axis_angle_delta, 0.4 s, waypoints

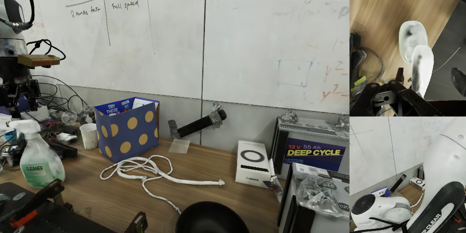R 308 406 282, -4 -1 -100, -89 -45 4, 66. Camera 22 -267 468, 84 42 -35, 44 -90 -2

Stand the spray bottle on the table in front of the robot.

position: 0.1 0.5 -4.1; rotation: 0.31 -0.60 -0.73 3.1; gripper: 6.5
